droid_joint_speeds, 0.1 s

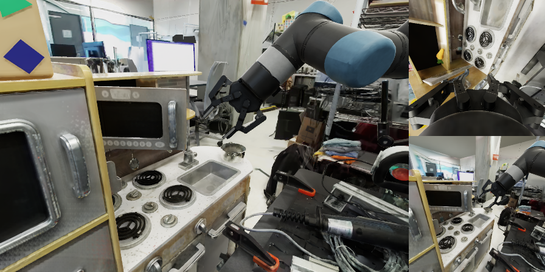R joints -212 -96 142 -155 -53 43, 476 32 332, 53 37 -76, -74 -23 -63, 58. Camera 198 403 473, 61 -71 -35, -75 -66 3

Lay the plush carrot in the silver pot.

[-0.07, 0.00, 0.01, 0.05, 0.10, -0.03, 0.32]
